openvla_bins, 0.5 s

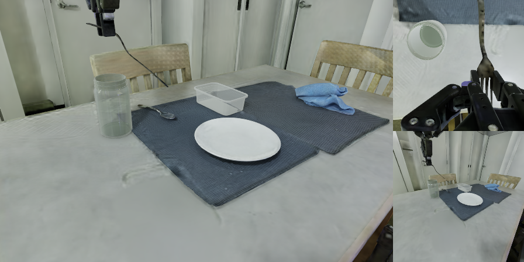R -160 -181 467, 2 91 42, 59 33 -74, 22. Camera 321, 4 -88 -47

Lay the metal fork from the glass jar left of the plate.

150 153 144 128 200 142 0
